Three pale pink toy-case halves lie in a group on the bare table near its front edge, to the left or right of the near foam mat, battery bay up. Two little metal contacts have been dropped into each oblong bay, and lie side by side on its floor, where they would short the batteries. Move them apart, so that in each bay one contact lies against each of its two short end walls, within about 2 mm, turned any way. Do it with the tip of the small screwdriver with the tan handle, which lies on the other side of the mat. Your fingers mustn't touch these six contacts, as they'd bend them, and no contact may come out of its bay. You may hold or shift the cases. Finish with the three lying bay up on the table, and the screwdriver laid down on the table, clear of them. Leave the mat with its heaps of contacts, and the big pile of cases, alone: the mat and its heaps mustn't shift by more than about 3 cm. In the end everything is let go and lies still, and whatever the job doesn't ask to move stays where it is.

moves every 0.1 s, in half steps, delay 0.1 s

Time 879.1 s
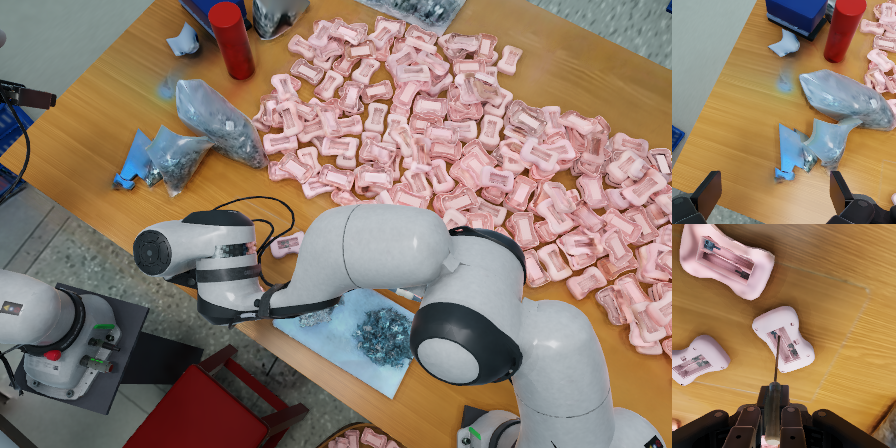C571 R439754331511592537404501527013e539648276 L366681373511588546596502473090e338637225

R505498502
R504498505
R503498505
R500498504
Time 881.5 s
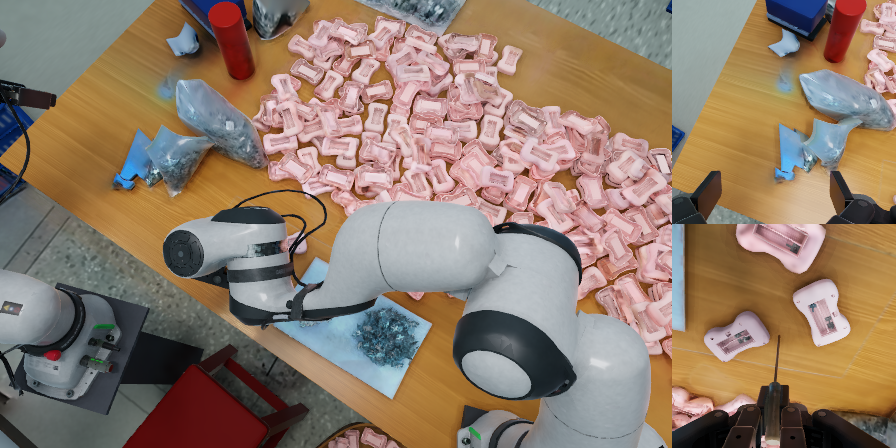C571 R455748332512591540404500528013e550636272 L366681373511588546596502473090e338637225

R546492490506498499490
R536492492506498499490
R524496495
R517502499
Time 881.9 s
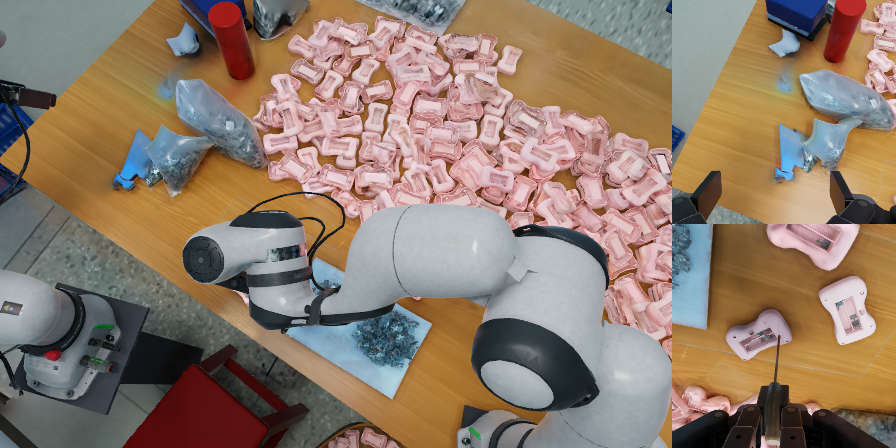C571 R462748331513590541404500528013e554632270 L366681373511588546596502473090e338637225

R513506500
R512508503
R511508504
R507504506
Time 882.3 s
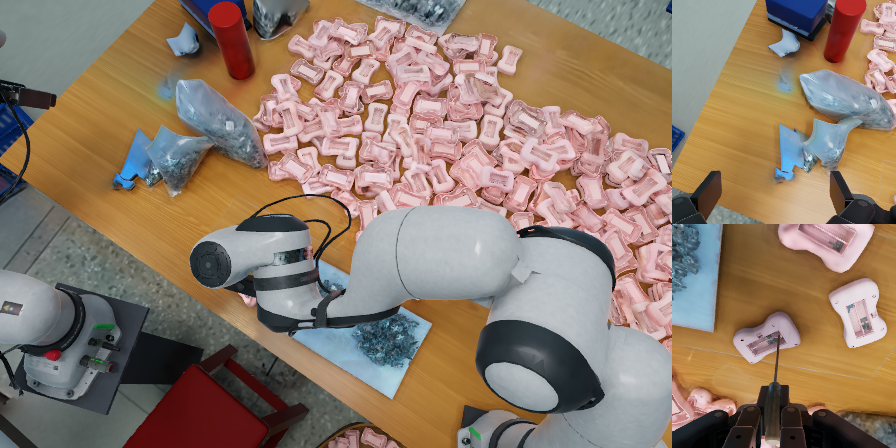C571 R464750330513590541404501528013e555631270 L366681373511588546596502473090e338637225

R503498507
R499496507
R499494507
R499494507
R499494507
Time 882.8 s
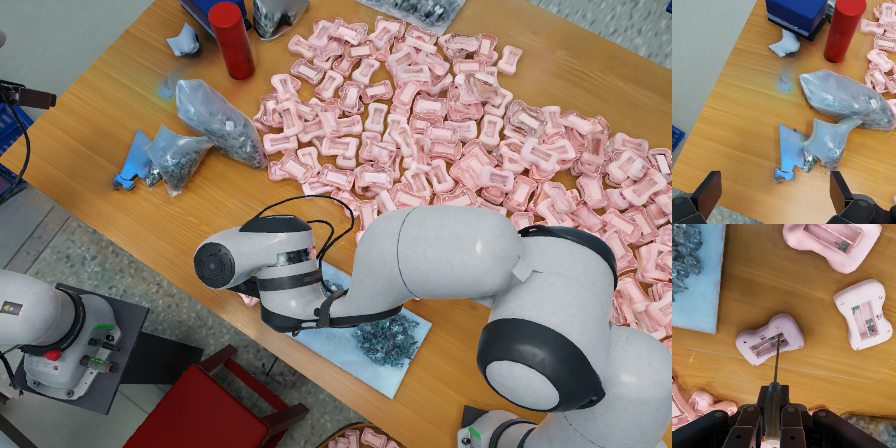C571 R465751330513590541404501528013e555631270 L366681373511588546596502473090e338637225

R498494505
R500494504
R501496502
hold
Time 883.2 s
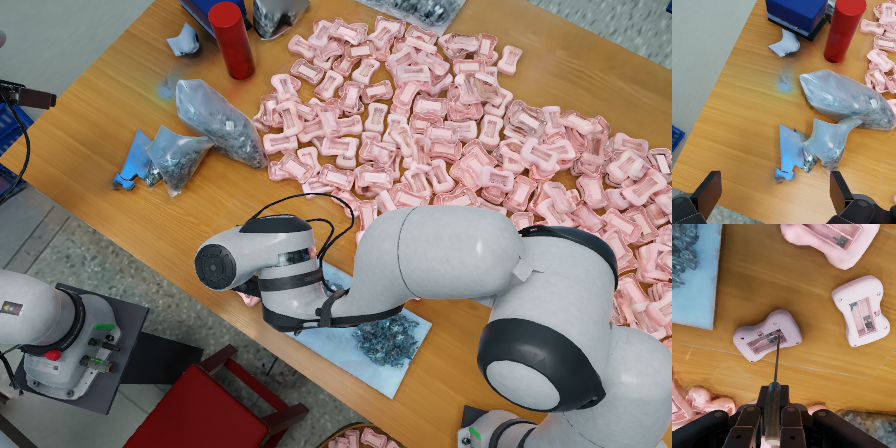C571 R465750331512590543404500527013e555631270 L366681373511588546596502473090e338637225

hold
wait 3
R499506498
R499512498
R499514498
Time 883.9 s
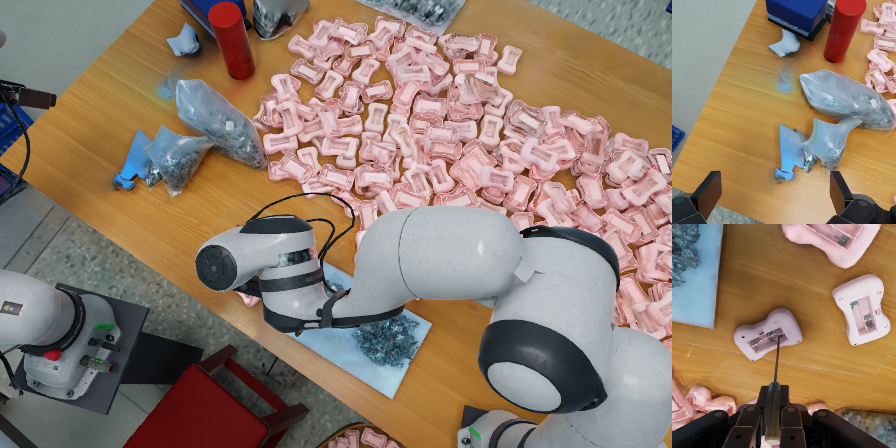C571 R465750331512589543404500527013e555631269 L366681373511588546596502473090e338637225

R499518498
R499522498
R498522501
R498518501
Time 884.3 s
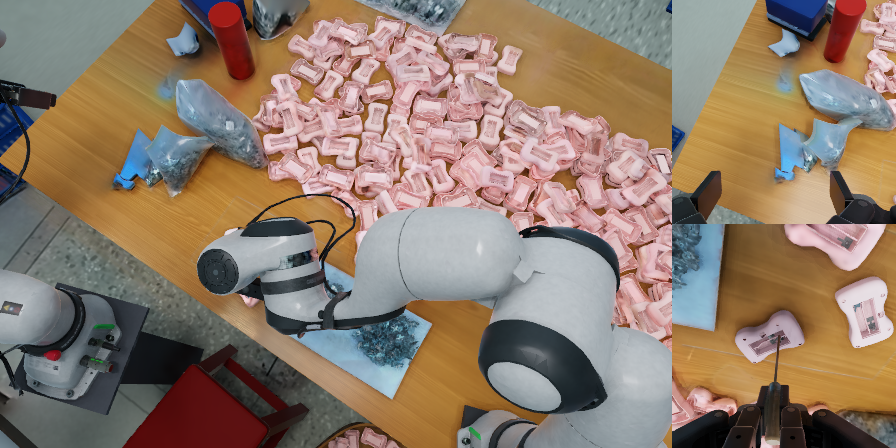C571 R465751330512589544404500527013e555631269 L366681373511588546596502473090e338637225

R497516503
R495514504
R494514505
R493514503
R493514503
R493514503
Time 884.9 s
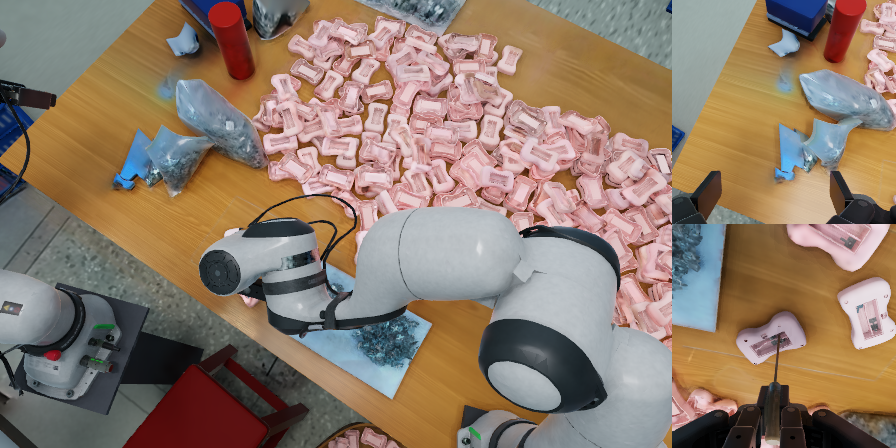C571 R466752330512589544404500527013e556631270 L366681373511588546596502473090e338637225

R492510502
R492506502
R490502502
R493498503
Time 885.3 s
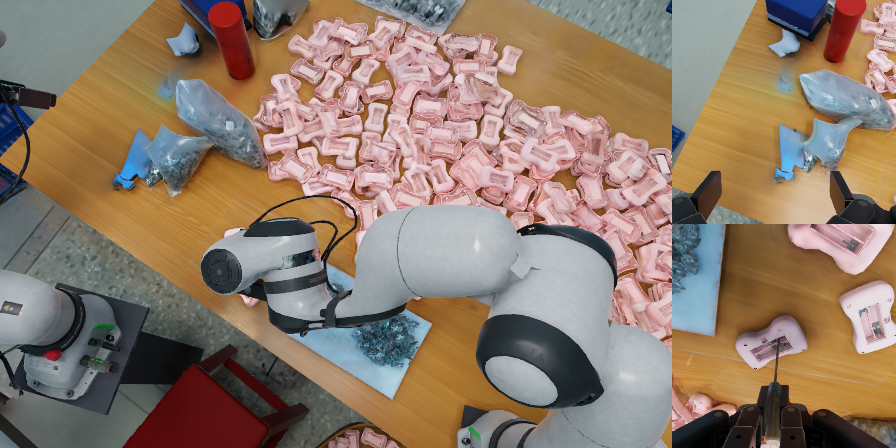C571 R466754330512590543404500527013e555632271 L366681373511588546596502473090e338637225

R495496503
hold
hold
hold
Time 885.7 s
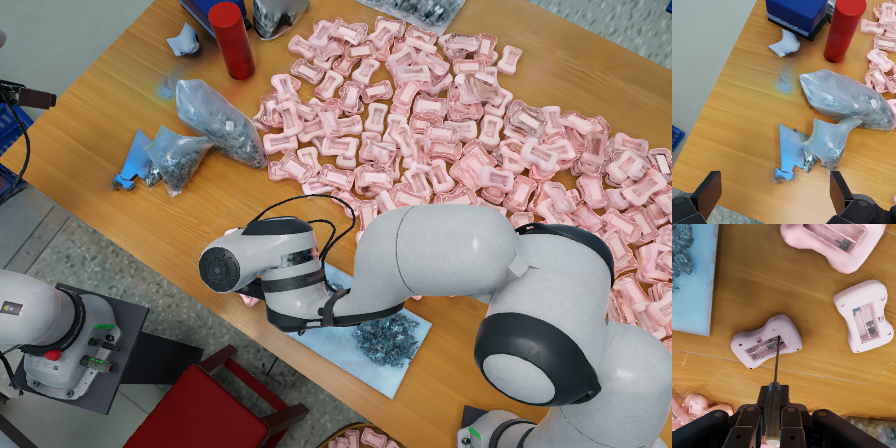C571 R465753330511590543404499527013e555632271 L366681373511588546596502473090e338637225

R504500500
R504500500
R504500500
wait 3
R509498500
R514498502
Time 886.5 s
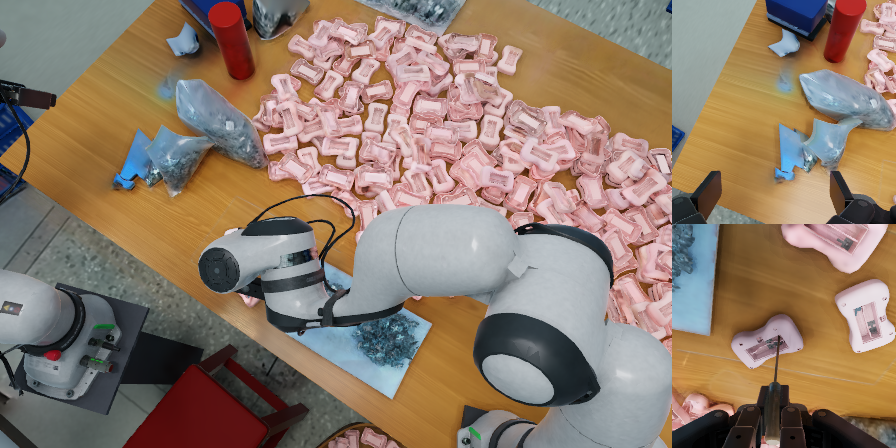C571 R465754330512590543404500527013e555632271 L366681373511588546596502473090e338637225

R521498502
R528498503
R532498503
R536496501
R537494503
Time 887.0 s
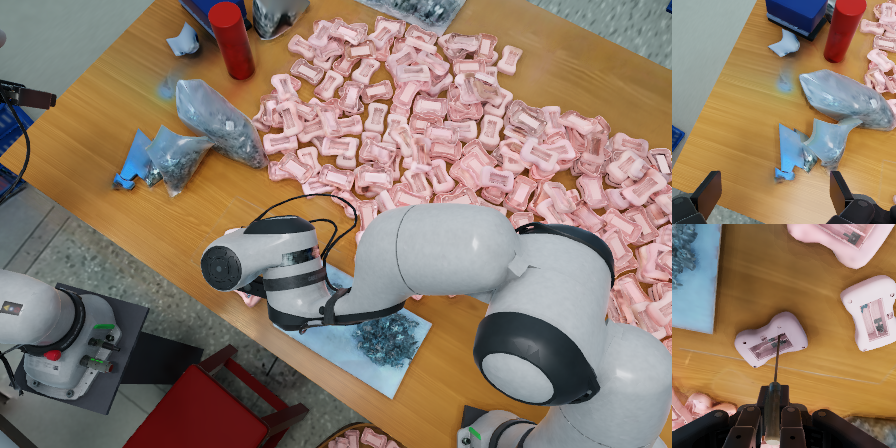C571 R467754331513590543404500528013e555632271 L366681373511588546596502473090e338637225

R536492501
R534492497
R533490496
R535490495
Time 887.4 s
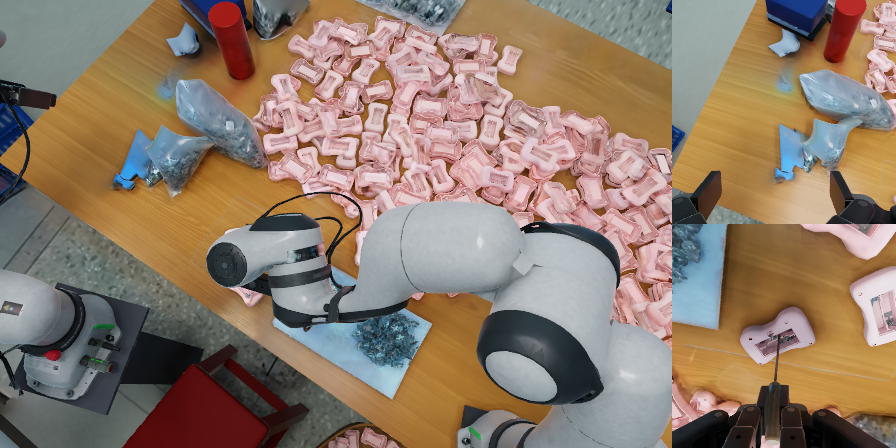C571 R469754333513589543404500529013e556632271 L366681373511588546596502473090e338637225

R533490496
R528490494
R523490494
R521490493
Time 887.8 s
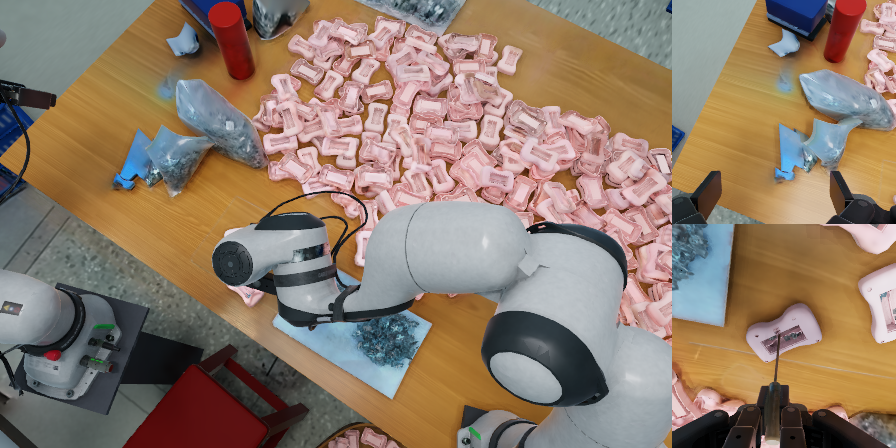C571 R471754333514589543404501529013e557631271 L366681373511588546596502473090e338637225

R518490492
R516490492
R511490495
R505492496
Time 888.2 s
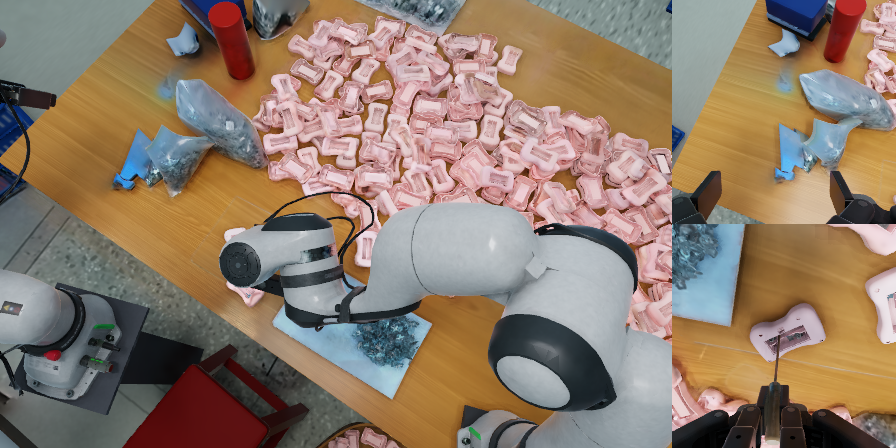C571 R473754332512590543404500528013e559629270 L366681373511588546596502473090e338637225

R499496498
R496498500
R495502503
R495502503
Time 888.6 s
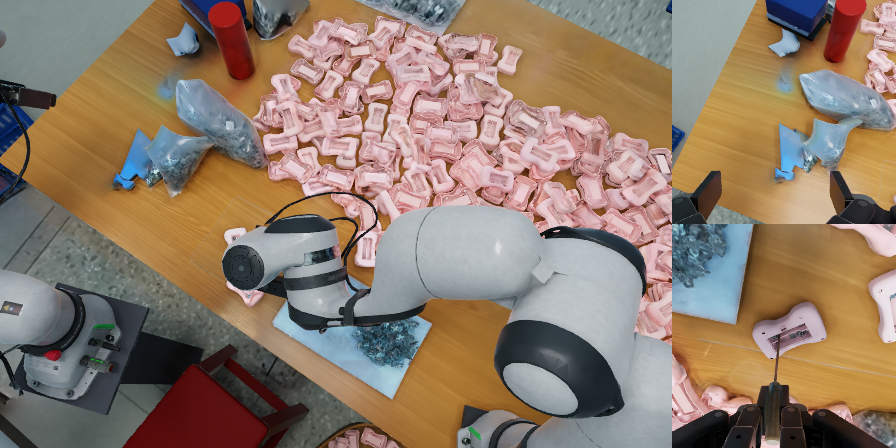C571 R474753332512589543404500527013e560628268 L366681373511588546596502473090e338637225

R495502503
R495502503
R495502503
R495502503
R495502503
R496504502
R496504502
R498506501
R497506499
R497506499
R497506499
R497506499
R498504501
hold
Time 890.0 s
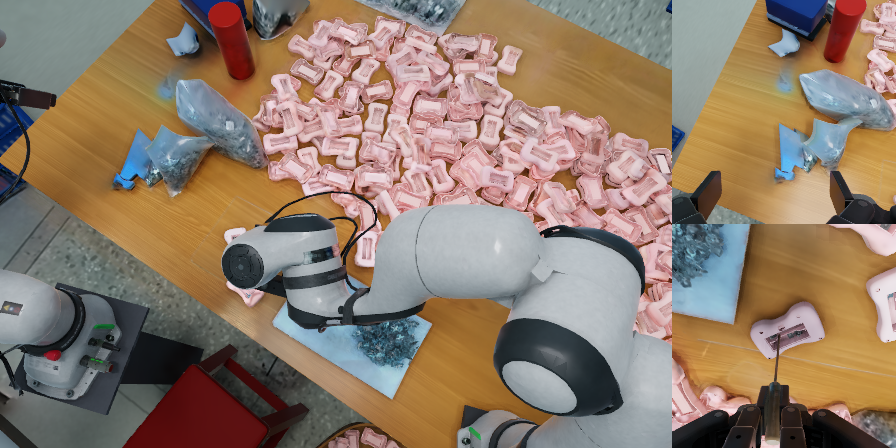C571 R474753332512590543404499527013e560628269 L366681373511588546596502473090e338637225

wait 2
R507498497
R513498494
R513498494
R513498494
R513498494
R513498494
R511498495
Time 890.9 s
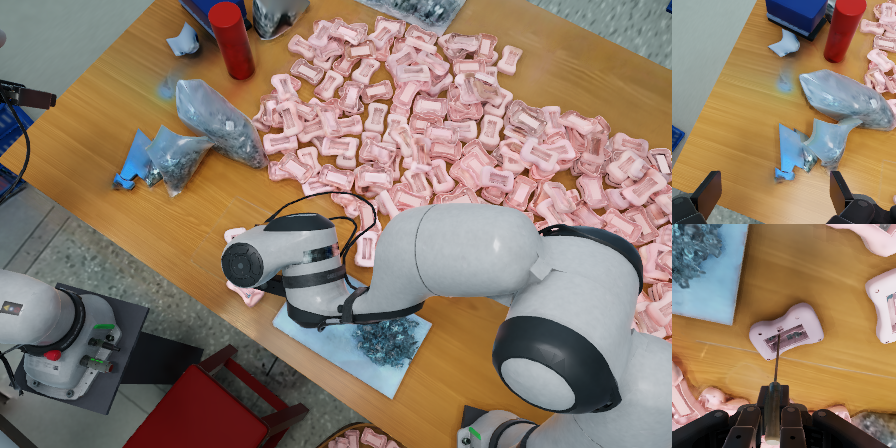C571 R473754332512590543404500527013e559629269 L366681373511588546596502473090e338637225

R510496498
R508494498
R506492499
R504492498
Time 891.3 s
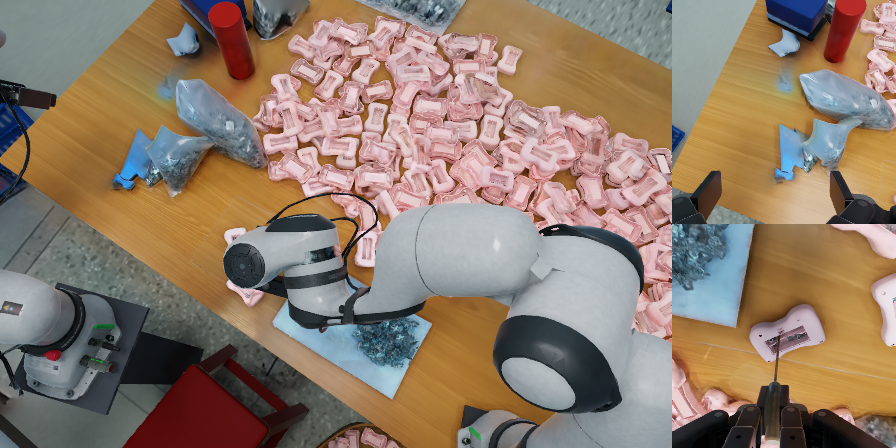C571 R474754332512590542404500527013e560629269 L366681373511588546596502473090e338637225

R502492499
R499492498
R499496498
hold
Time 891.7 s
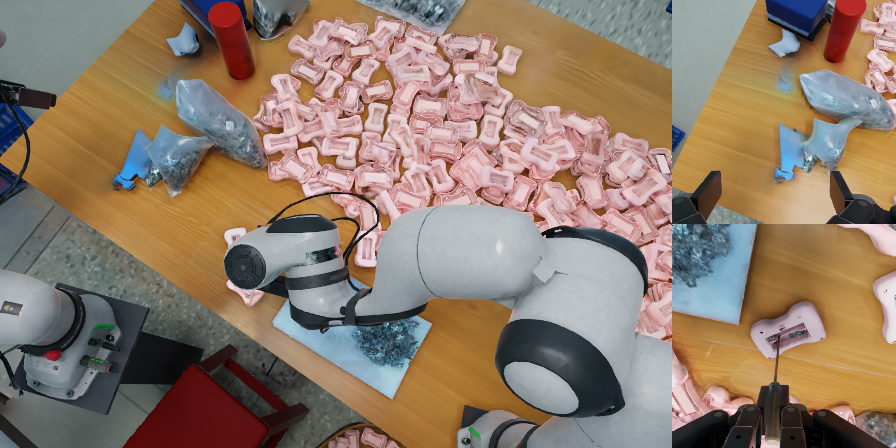C571 R475753332512589543404500527013e560628268 L366681373511588546596502473090e338637225

hold
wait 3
R503502497
R508502494
R508502494
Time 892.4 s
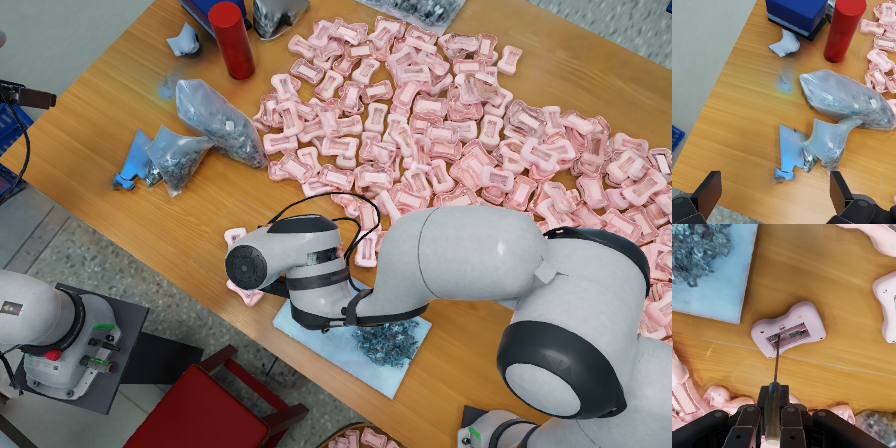C571 R475753331512589543404500527013e560628268 L366681373511588546596502473090e338637225

R507500497
R505498497
R504496498
R502496499
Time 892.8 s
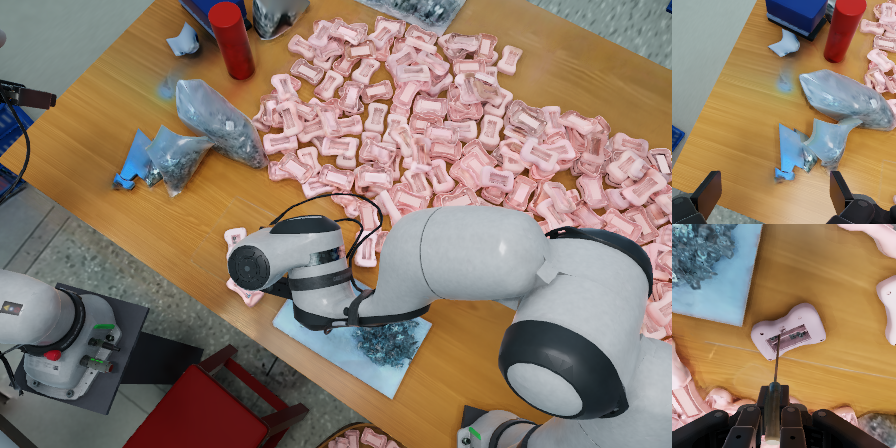C571 R476754331512590543404500527013e561627268 L366681373511588546596502473090e338637225

hold
hold
R504500498
R507502497
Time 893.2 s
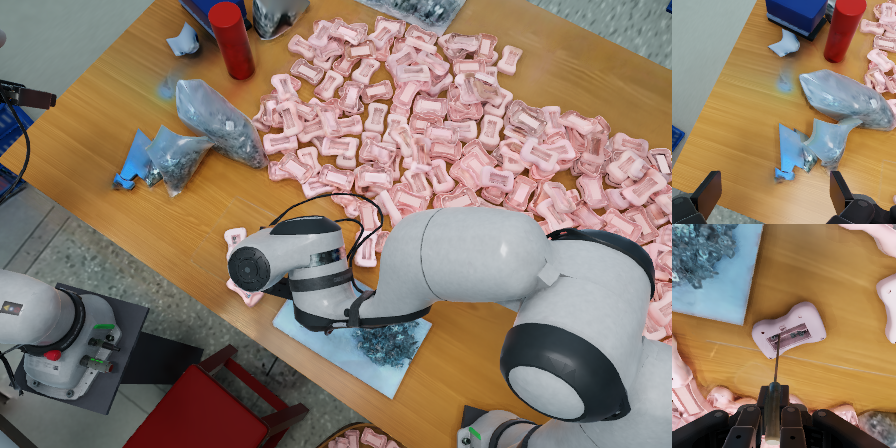C571 R476753331512589543404500527013e561627267 L366681373511588546596502473090e338637225

R507502497
R505500497
hold
hold
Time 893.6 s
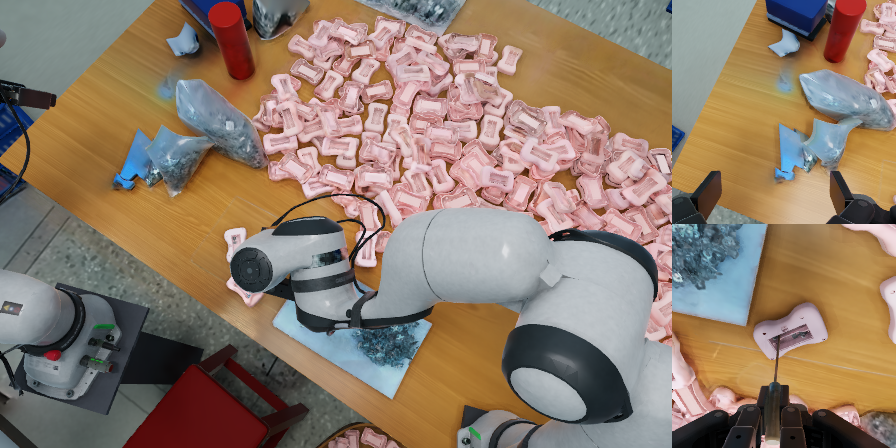C571 R477753330512589543404500527013e561627267 L366681373511588546596502473090e338637225

hold
hold
R498484501
R498470501
R493460508
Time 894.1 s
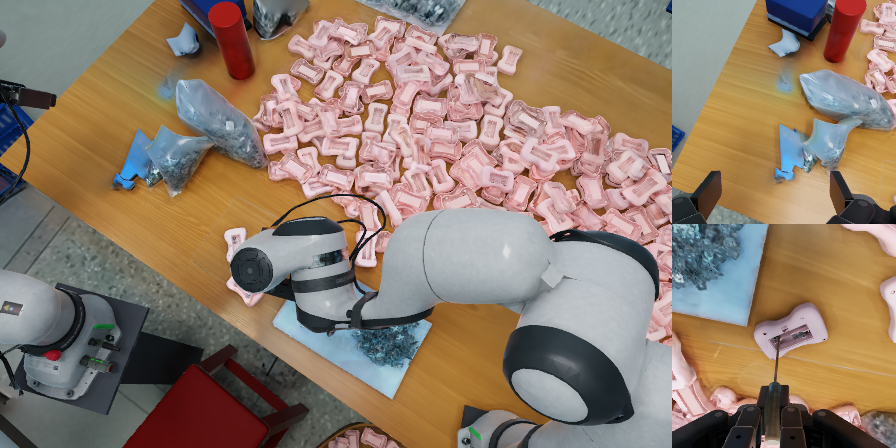C571 R477753330512590543404499528013e561626267 L366681373511588546596502473090e338637225

R489458514
R491476515
R493494514
R495510513499498494490
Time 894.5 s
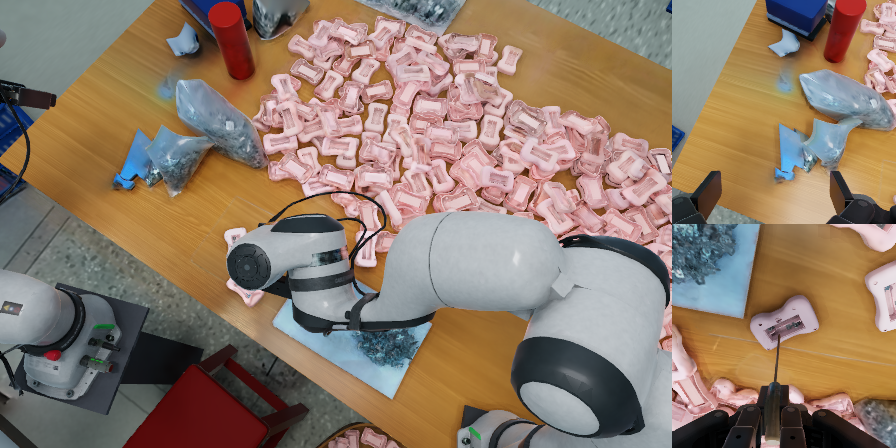C571 R476748331511589543404497529013e562624264 L366681373511588546596502473090e338637225

R494518511499498494490
R492520512499498494490
R491520513499496494490
R491520513
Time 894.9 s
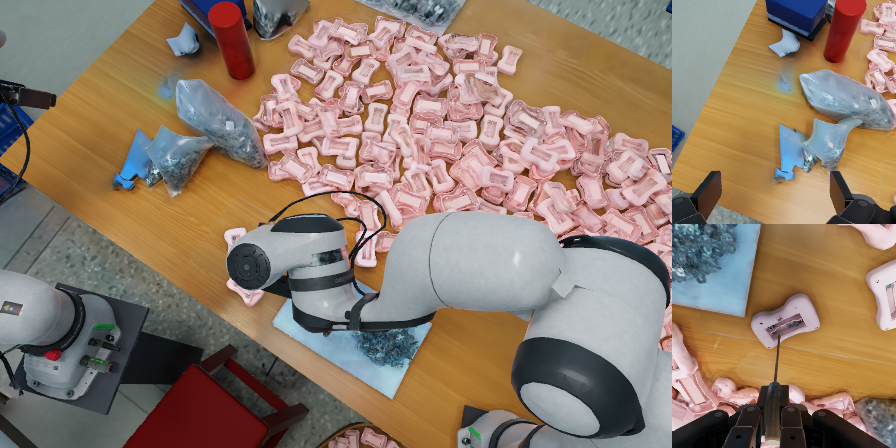C571 R476748331511589544404498529013e562624265 L366681373511588546596502473090e338637225

R491520513
R491518513
R491518513
R488516512
R486512513
R489508510
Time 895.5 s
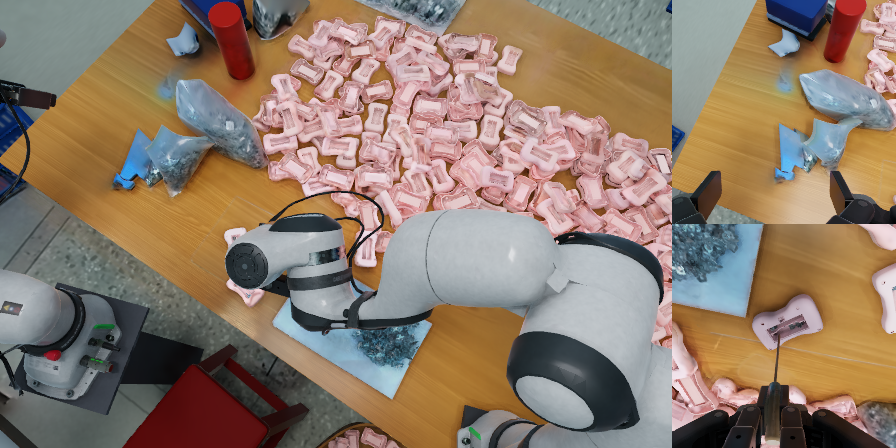C571 R476749332513589543404500528013e561626266 L366681373511588546596502473090e338637225

R494502505
R499496503
R502494499
R504492498
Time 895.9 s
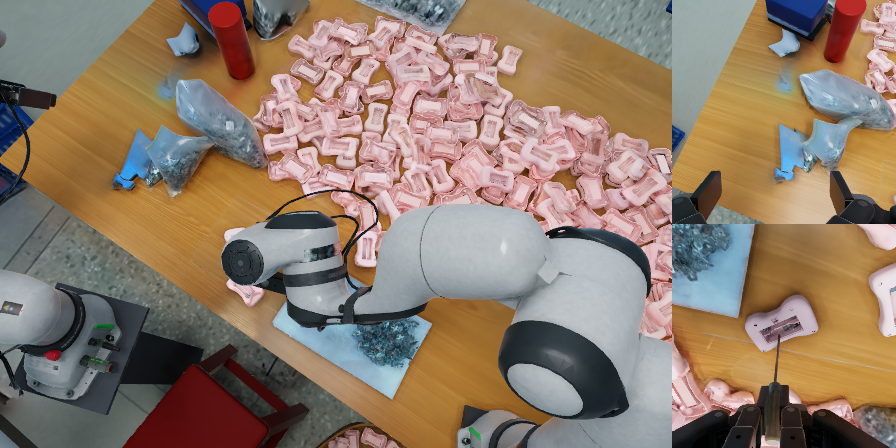C571 R475751333513589543404500527013e560628268 L366681373511588546596502473090e338637225

R504494498
R504494498
R504494498
R504494498
R504494498
R504494498
R504494498
R504494498
R505496496
R505498496
R505500496
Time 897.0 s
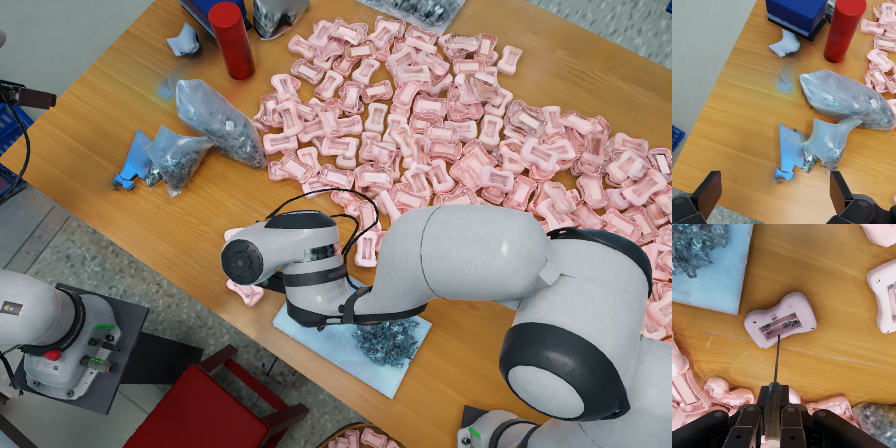C571 R475750333512589544404500527013e561627268 L366681373511588546596502473090e338637225

R505502496
R503502497
hold
hold
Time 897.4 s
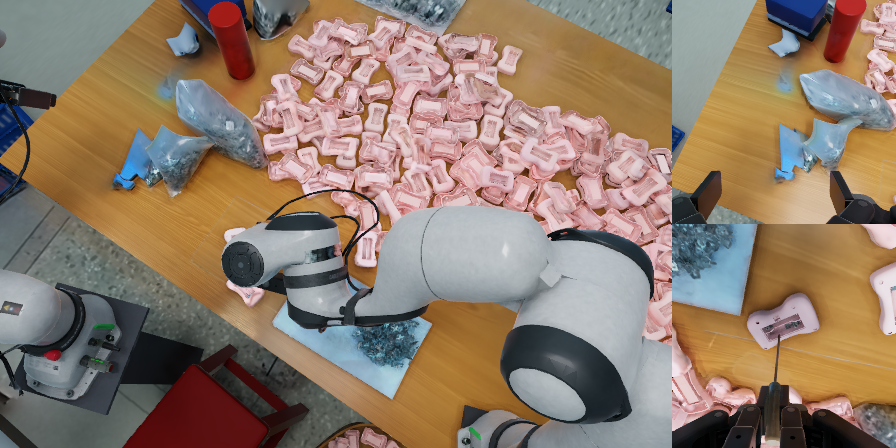C571 R475750333513589544404501527013e561627267 L366681373511588546596502473090e338637225

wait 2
R500506500
R500512500
R501514502
R499520503
R498524505
R498526505
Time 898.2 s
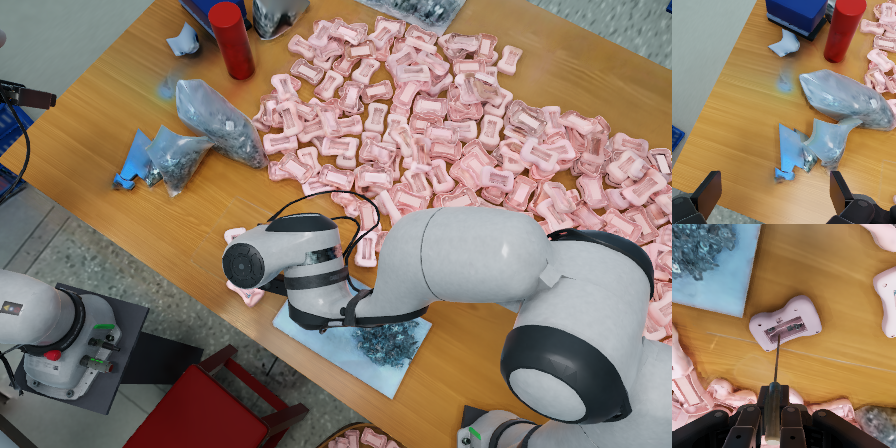C571 R476751332513589544404501526013e561627267 L366681373511588546596502473090e338637225

R496526506
R494524505
R491522504
R489520505
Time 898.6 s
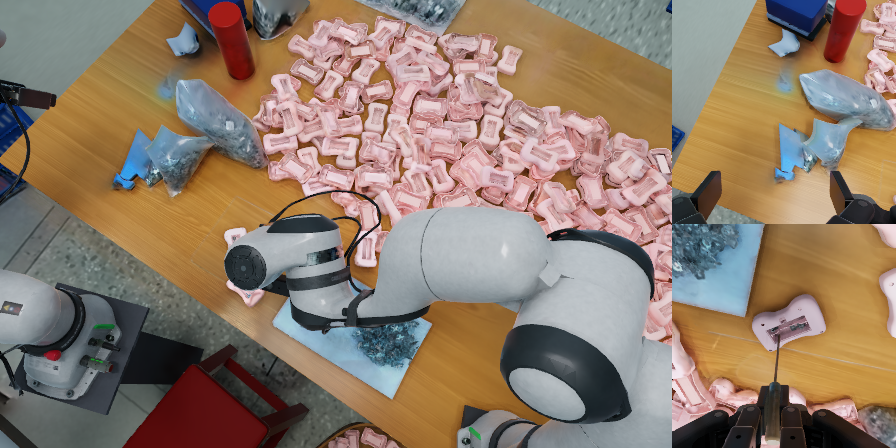C571 R477751332514589544404502527013e561627267 L366681373511588546596502473090e338637225

R489520505
R488520503
R488516503
R488510503
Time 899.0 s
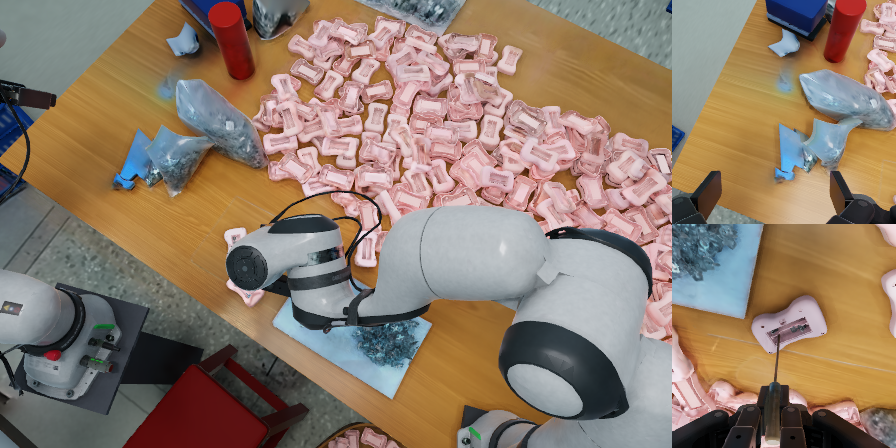C571 R477753332514589544404501527013e560628268 L366681373511588546596502473090e338637225

R489502505
R492502502
R496500502
hold
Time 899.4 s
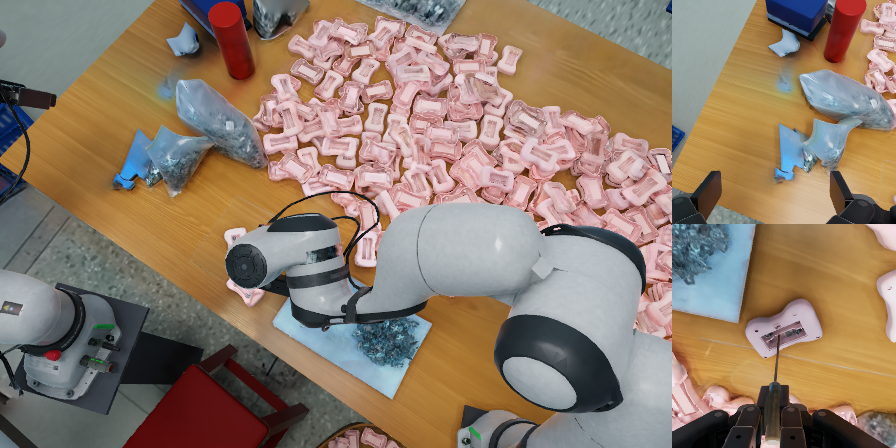C571 R475754333513589543404500527013e560629269 L366681373511588546596502473090e338637225

R501496502
R502496499
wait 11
R497498499
R490498498
R483498497
R479498498
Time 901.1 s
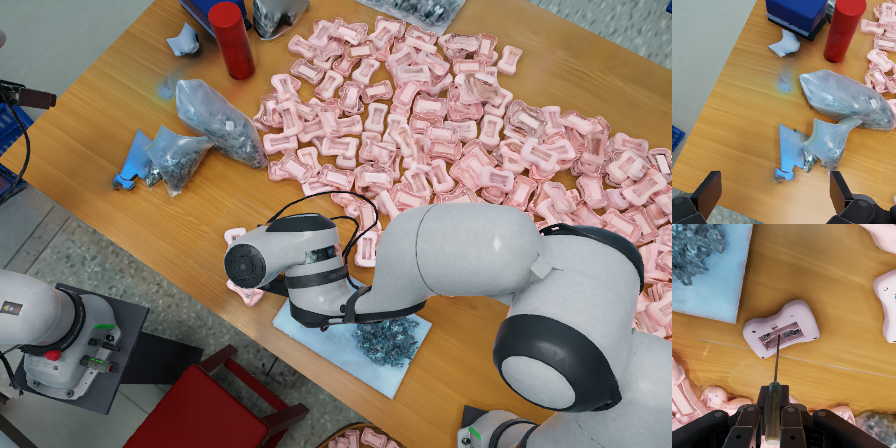C571 R474754332512589543404500527013e560629269 L366681373511588546596502473090e338637225

R484498499
R485502500
R485504500
R485506500
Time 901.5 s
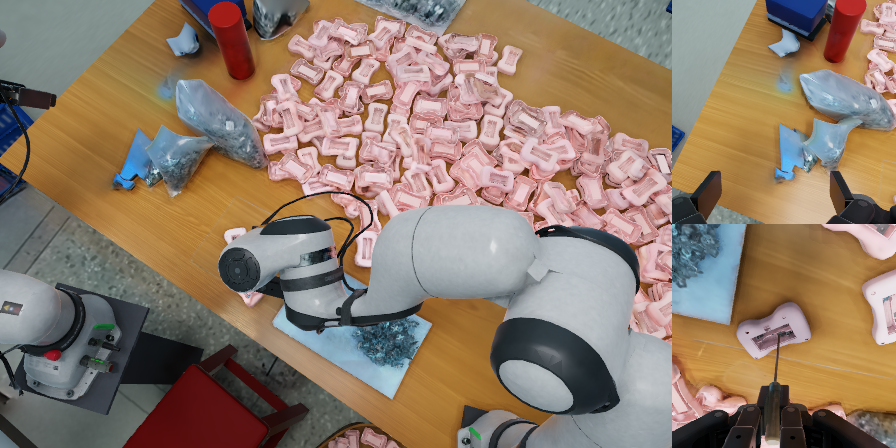C571 R472753332512589544403500526013e559629269 L366681373511588546596502473090e338637225

R489508501
R492512502
R495514503496504502490
R496514502496506502490
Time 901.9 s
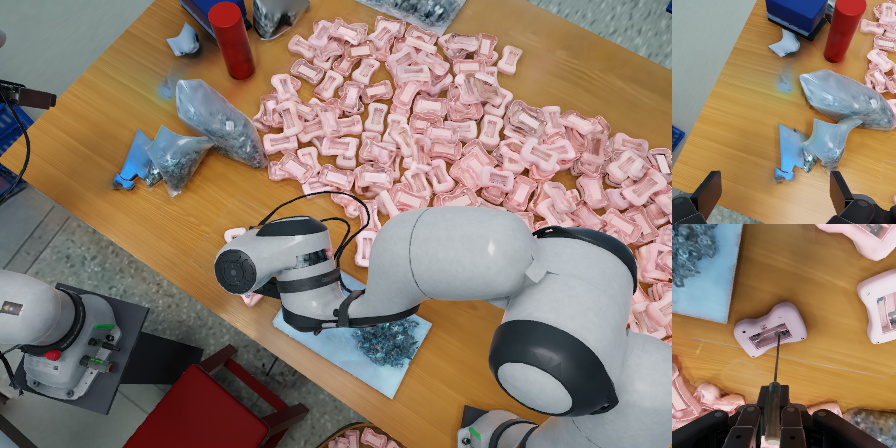C571 R471752332512589545403500525013e558629269 L366681373511588546596502473090e338637225

R496514502496506502490
R496512502
R496510502
R497508499
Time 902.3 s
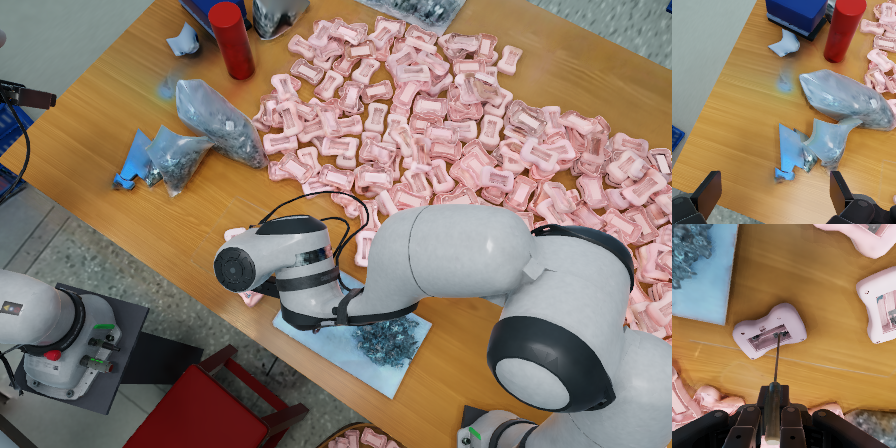C571 R471753332512589544404499527013e558630270 L366681373511588546596502473090e338637225

R498508496
R498508492
R498506492
R498506492
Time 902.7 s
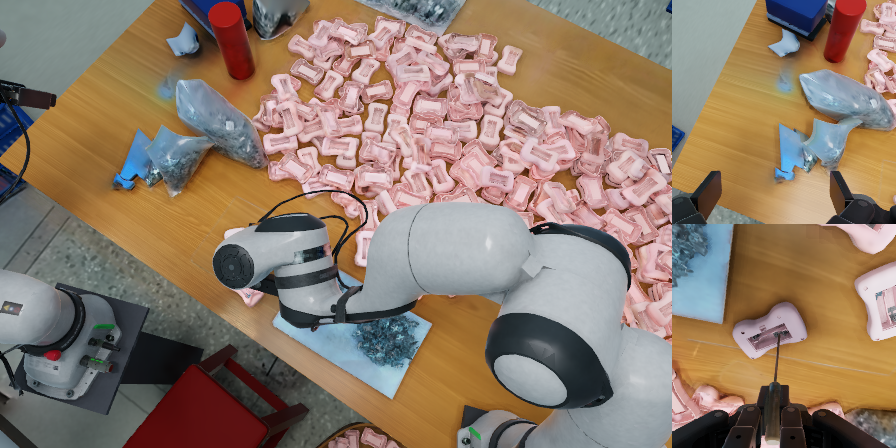C571 R470753333512589544404499528013e558630270 L366681373511588546596502473090e338637225

R498502496
R498498501
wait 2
R497500499
R495500498
R492500497
R490500498
R489502496
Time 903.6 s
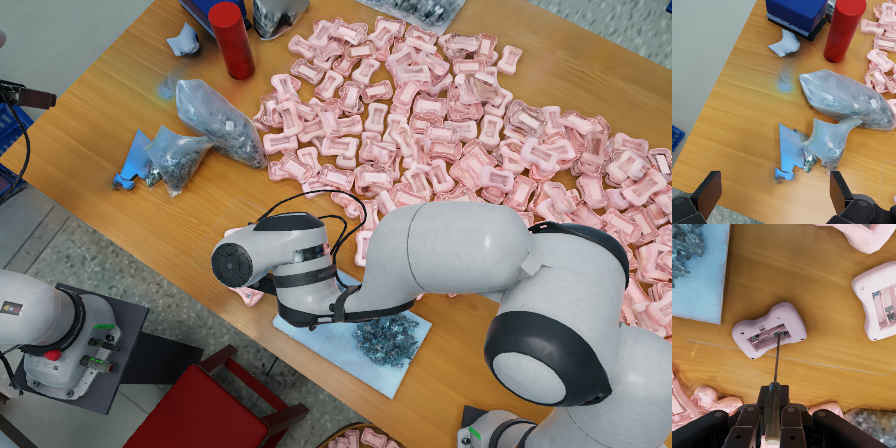C571 R470753333512589544404499528013e558631271 L366681373511588546596502473090e338637225

R489502496
R491502495
R494502496
R497502497
